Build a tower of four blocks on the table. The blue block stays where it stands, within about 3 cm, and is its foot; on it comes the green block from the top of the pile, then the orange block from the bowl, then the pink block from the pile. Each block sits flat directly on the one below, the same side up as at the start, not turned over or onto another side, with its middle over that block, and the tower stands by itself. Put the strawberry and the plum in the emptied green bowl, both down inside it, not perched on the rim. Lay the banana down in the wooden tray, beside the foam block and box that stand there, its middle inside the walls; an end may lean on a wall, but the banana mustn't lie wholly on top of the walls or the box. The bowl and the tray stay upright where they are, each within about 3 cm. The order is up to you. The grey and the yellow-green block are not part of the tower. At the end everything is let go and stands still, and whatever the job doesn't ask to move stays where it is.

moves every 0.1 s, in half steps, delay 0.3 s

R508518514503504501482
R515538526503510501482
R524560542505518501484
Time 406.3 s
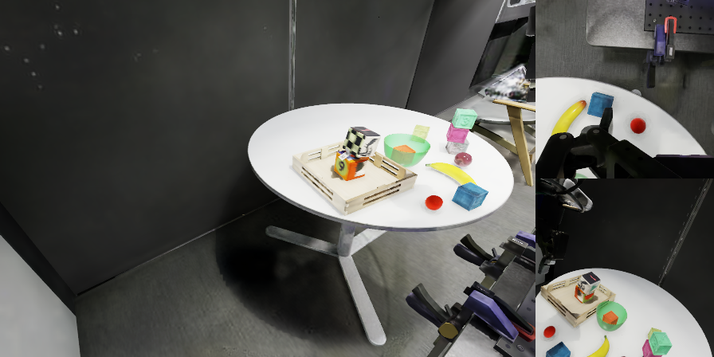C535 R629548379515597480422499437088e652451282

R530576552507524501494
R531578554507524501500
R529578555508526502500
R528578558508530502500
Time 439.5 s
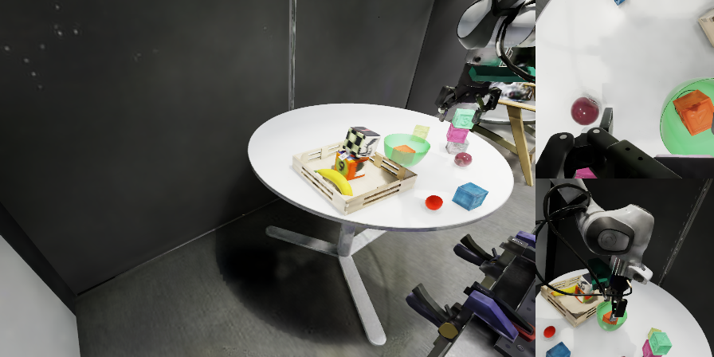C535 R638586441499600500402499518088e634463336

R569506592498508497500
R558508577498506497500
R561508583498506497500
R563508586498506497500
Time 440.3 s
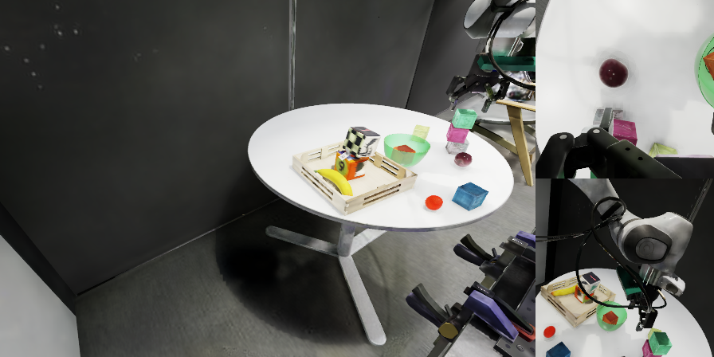C535 R655584457499600500403499526088e637472347

R561510583498506497500
R559510579498506497500
R555512572
R546514564
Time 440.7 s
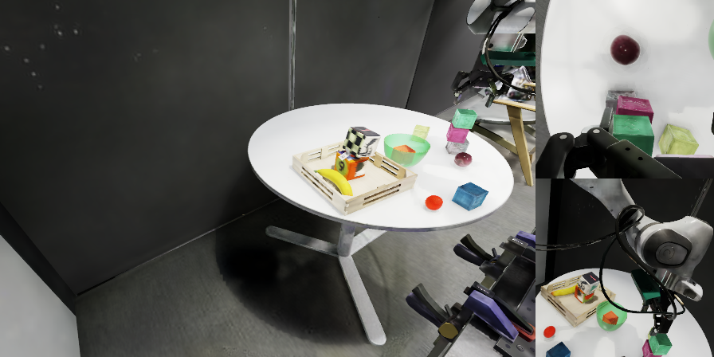C535 R661583464499600500404499529088e639477353

R537514557
R530514549
R526514542500502496500
R526514538
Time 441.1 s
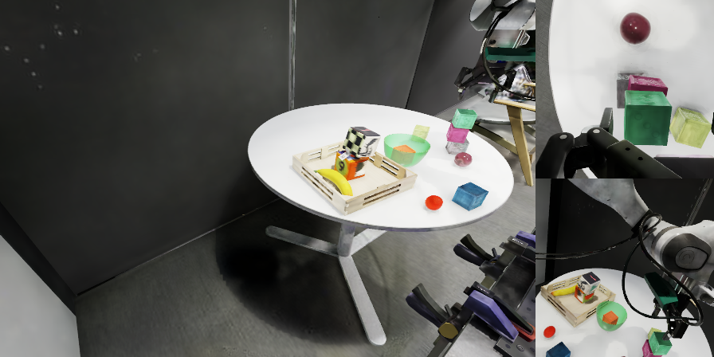C535 R669582472499600500405499532088e642485359

R525514536
R526514534
R525514532499504498500
R520516528
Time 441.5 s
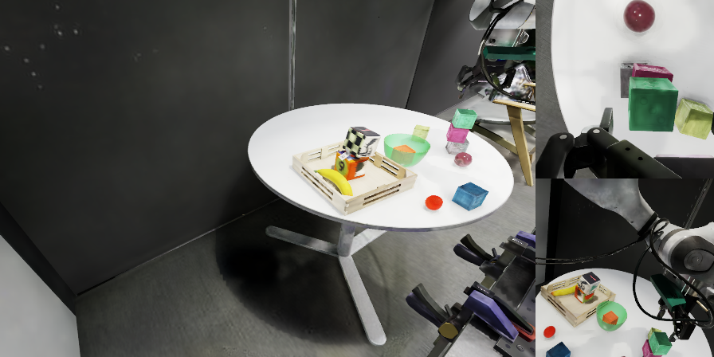C535 R671582476499600500405499532088e644490362

R516516523
R513516518
R510516517
R511514515
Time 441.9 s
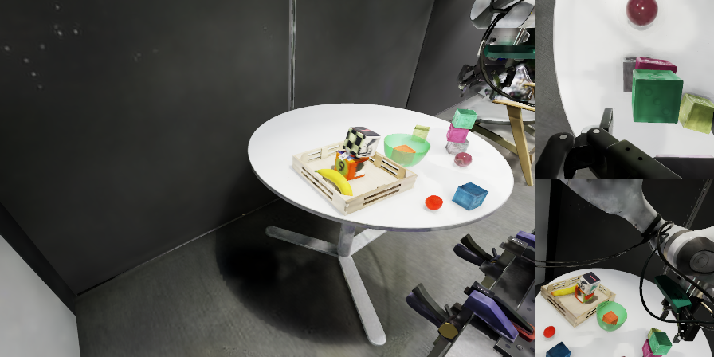C535 R673582478499600500405499532088e645493363

R509512516
R506506515
R502498512
R499492507
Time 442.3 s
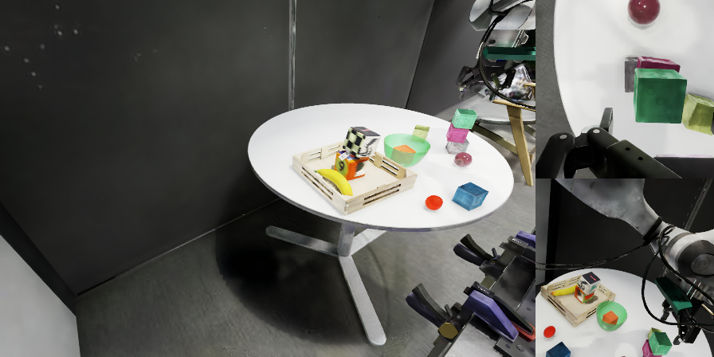C535 R674584479499600499405500532088e645495364

R497492502
R499494498
R500498496
R501500495
